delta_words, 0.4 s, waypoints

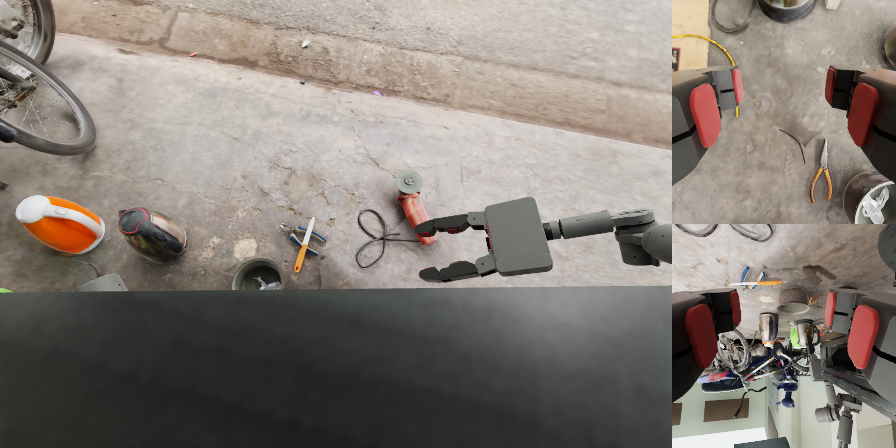R 246 839 291, -85 53 0, -1 -1 -100, 106. L -512 898 61, -46 89 6, 17 2 99, 106. Base. Camera 1092, 0 91 41, 100 0 0

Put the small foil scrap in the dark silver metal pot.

R right 0 tipaway 0 L left 17 down 1 near 18 ccw 6 tipleft 2 B500500500
